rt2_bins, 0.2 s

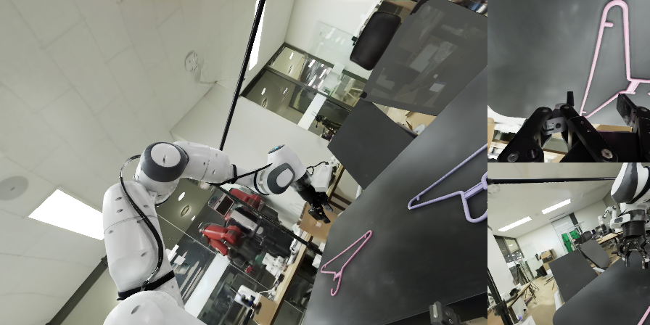R 623 155 144, 4 49 -87, -100 -2 -6, 57. Camera -54 -561 353, 68 71 19, 47 -23 -85

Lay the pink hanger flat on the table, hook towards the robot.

0 128 128 129 128 128 128 89
